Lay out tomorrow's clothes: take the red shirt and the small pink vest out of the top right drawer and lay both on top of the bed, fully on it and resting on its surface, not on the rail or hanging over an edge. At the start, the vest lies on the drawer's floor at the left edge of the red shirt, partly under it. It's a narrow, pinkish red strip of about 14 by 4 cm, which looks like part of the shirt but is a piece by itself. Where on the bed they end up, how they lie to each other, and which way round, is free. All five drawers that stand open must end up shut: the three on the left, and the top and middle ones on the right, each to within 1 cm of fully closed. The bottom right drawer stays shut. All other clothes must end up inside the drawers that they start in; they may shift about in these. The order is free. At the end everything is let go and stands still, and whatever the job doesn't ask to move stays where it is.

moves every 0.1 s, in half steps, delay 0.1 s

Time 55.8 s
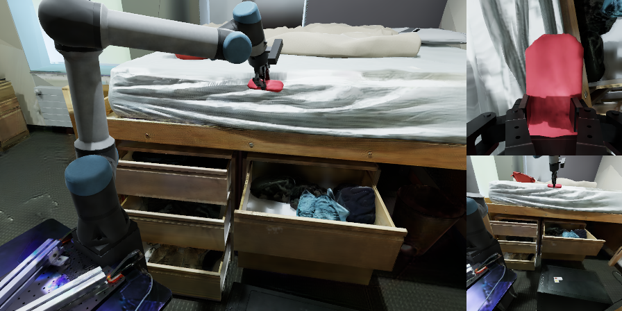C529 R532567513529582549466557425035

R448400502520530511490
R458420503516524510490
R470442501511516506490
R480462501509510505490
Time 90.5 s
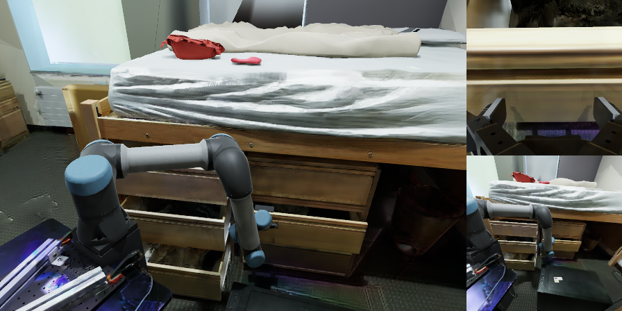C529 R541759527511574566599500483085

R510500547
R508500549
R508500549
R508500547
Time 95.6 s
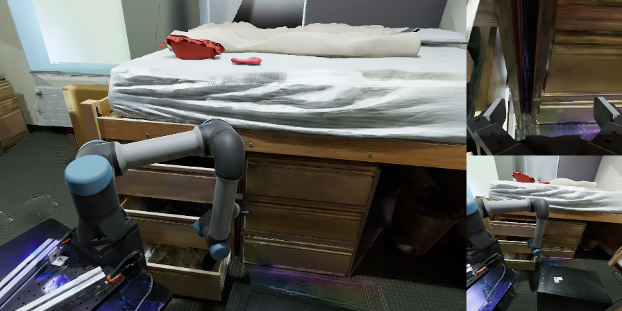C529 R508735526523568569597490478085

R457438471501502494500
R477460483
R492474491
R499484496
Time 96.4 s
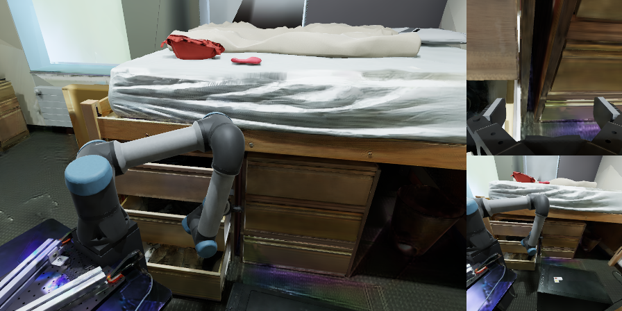C529 R500727521526567569596487477085

R504496499
hold
hold
hold
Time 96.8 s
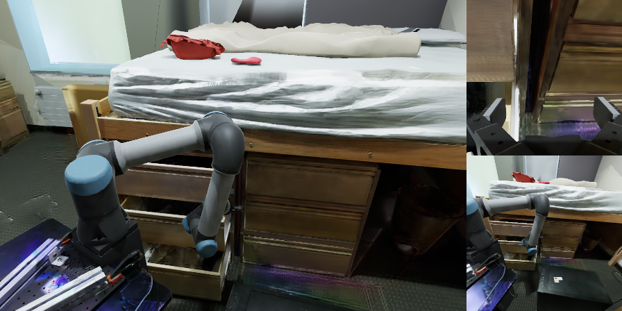C529 R501726521526567569596487477085

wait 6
R469486511501498506500
R402450534501492516500
R334416551500488526500
R316404552501486528500
R349420541500488524500
R397446525501492516500
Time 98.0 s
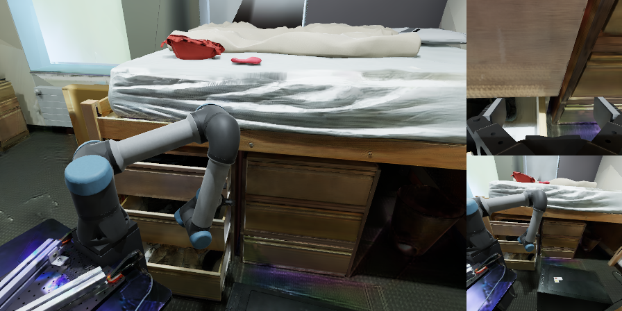C529 R486718526518569570598495480085

R443468513499496508500
R471482507
R486490504
R494494503
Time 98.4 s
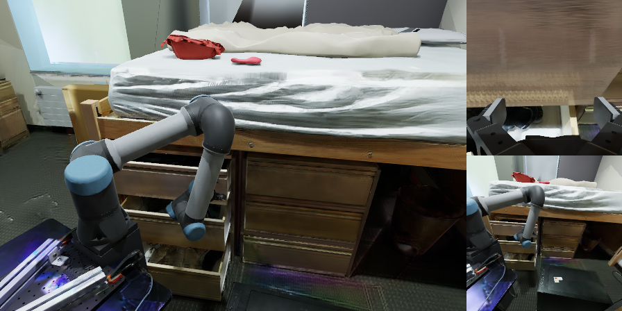C529 R476714528512570571598500483085

R498496502
hold
hold
hold
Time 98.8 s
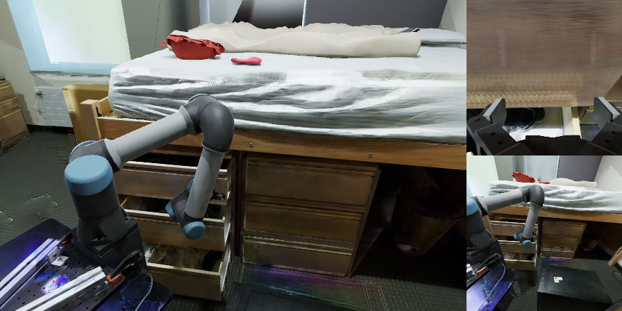C529 R476713528512570571599500483085

R504502512
R506502523
R508502535
R509500543
R510500547
R510500549
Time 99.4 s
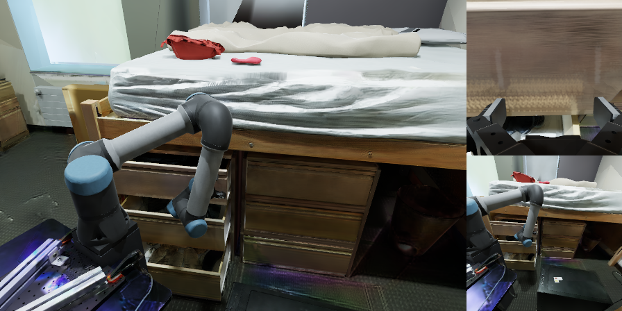C529 R476713532513570571598500483085

R510500549
R509500541
R509502541
R509502543
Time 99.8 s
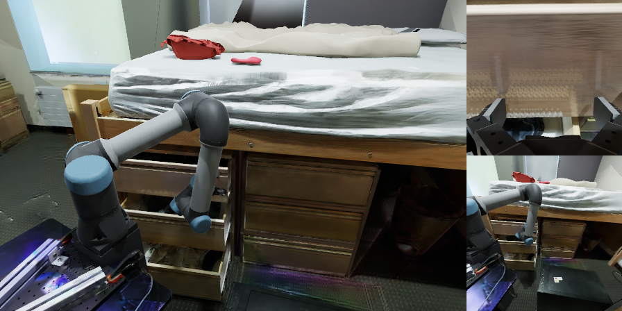C529 R477713537513570571598500483085

R509502545
R510502547
R510502549
R510500549
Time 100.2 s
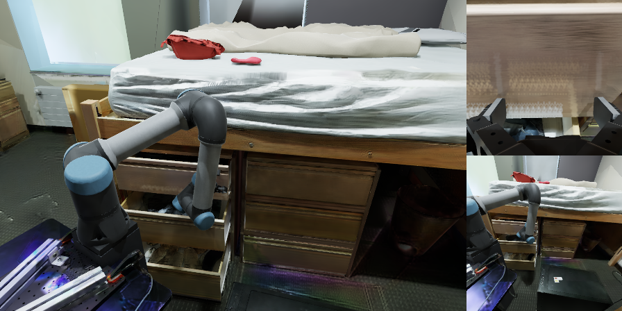C529 R478713543513570571598500483085

R510500549
R509500543
R508500539
R508502537
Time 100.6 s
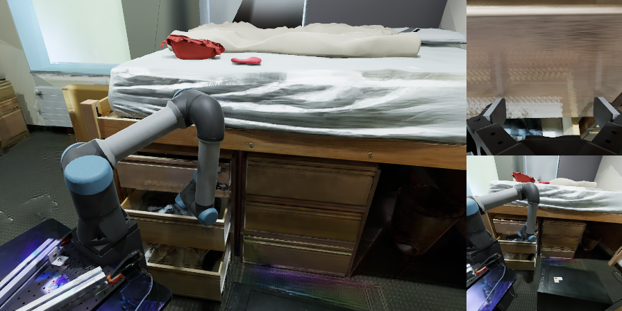C529 R479713548513570571598500483085

R507502533
R507502531
R507502529
R504502528
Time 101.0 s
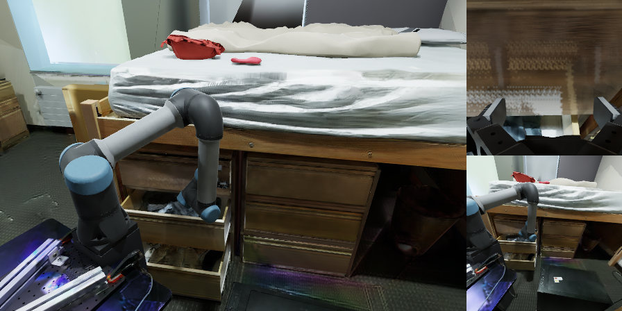C529 R480713552513570571598500483085

R504500526
R506500523
R505500519
R505500517
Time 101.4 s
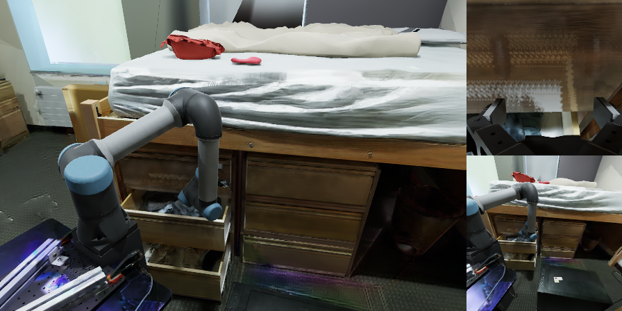C529 R480713555513570571598500483085

R505502515
R505502515
R504502514
R504502512
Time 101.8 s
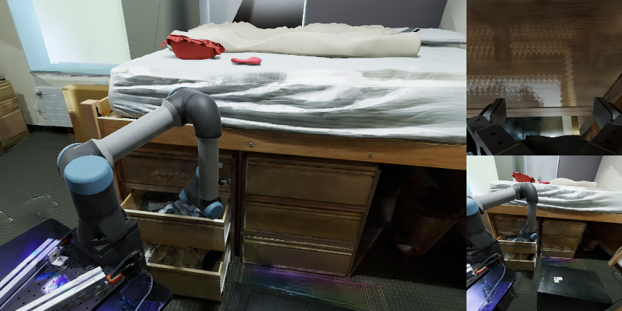C529 R481713557513570571598500483085

R502502512
R502502510
R502502510
R504502510
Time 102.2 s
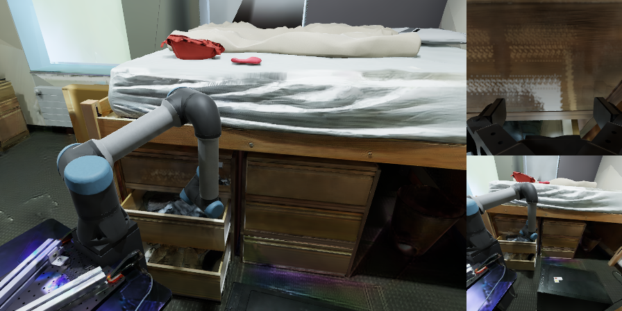C529 R481713558513570571598500483085

R504502510
R504502510
R503502508
R501502508
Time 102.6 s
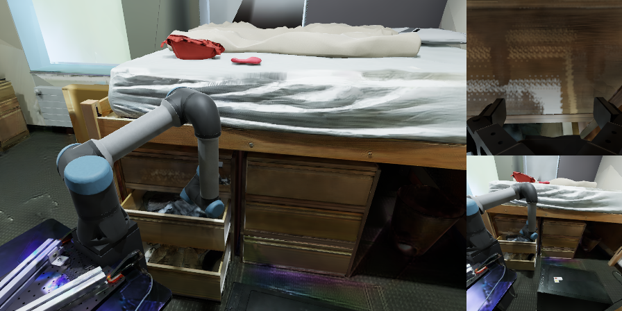C529 R481713559513570571598500483085

R501502508
R502502510
R503502508
R503502506
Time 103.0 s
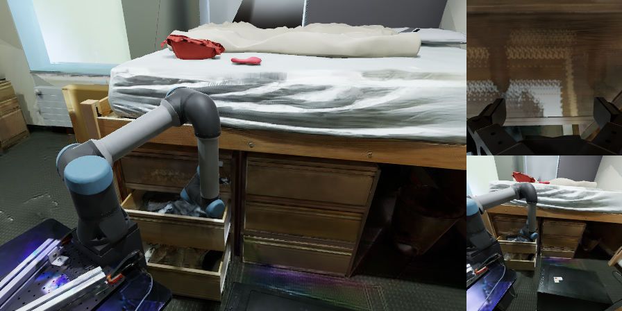C529 R481713560513570571598500483085

R503502504
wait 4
R505512483
R509542432496500501500
R512578362492500499500
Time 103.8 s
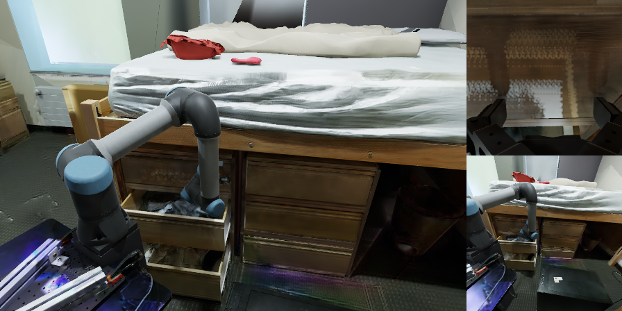C529 R481713560512570571599500483085

R501612291490500500500
R496598314490500502500
R477602283490500502500
R454592275492500503500
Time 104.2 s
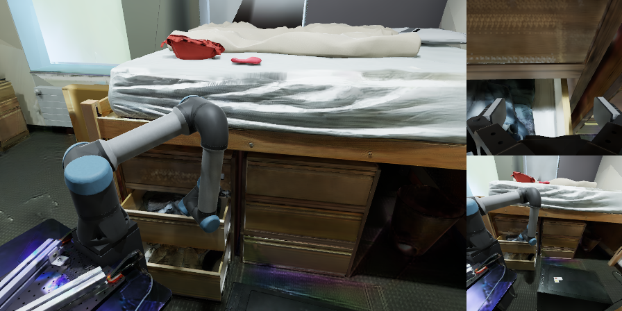C529 R483723542513572568599499483085

R435582271494500503500
R426564291
R431542339
R447524395
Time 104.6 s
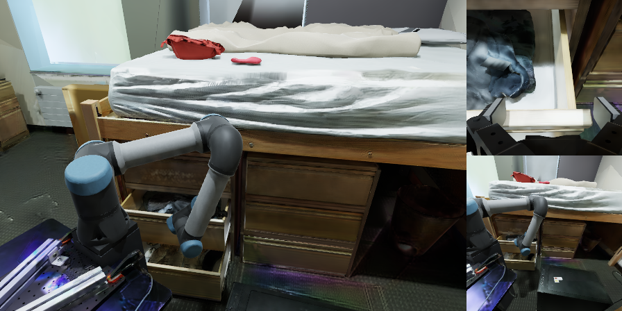C529 R477733515512574566599499483085

R464512439
R479508469
R487506484
R491504491
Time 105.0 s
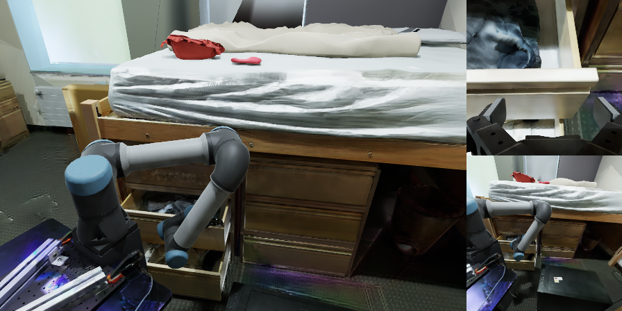C529 R473735506512574566599499483085

R493504495
R493504497
R496502499
hold
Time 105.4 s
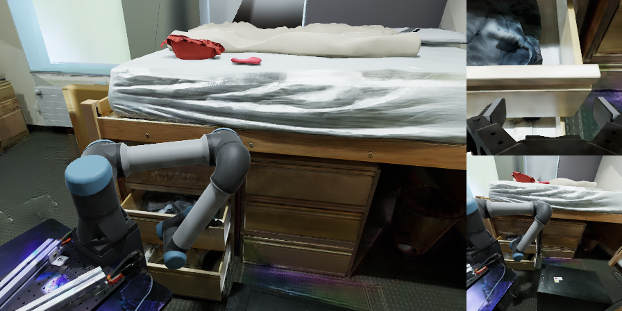C529 R472735505512574566599499483085

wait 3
R500512502
R500524502
R502536502
R503544504
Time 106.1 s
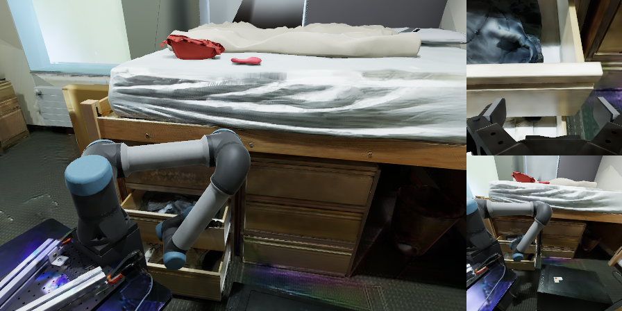C529 R472736505512574566599500483085

R503548504
R501550504
R501550504
R501548504
